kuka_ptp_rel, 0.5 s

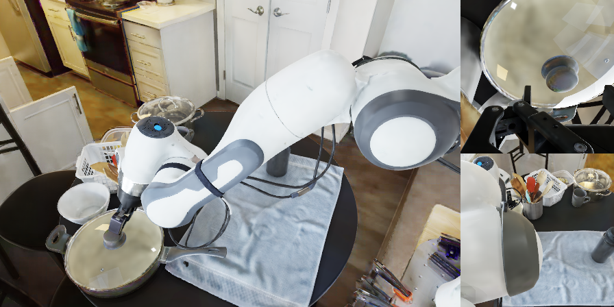R joints 20 53 6 -80 -5 157 1, 748 350 189, 34 20 -92, -44 90 3, 78. Camera 209 552 834, 50 -58 -64, -76 -65 -1

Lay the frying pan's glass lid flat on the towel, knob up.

PTP_REL {A1 0.86, A2 3.27, A3 -0.30, A4 4.59, A5 -0.07, A6 -0.80, A7 0.34}
GRIP(78.2)
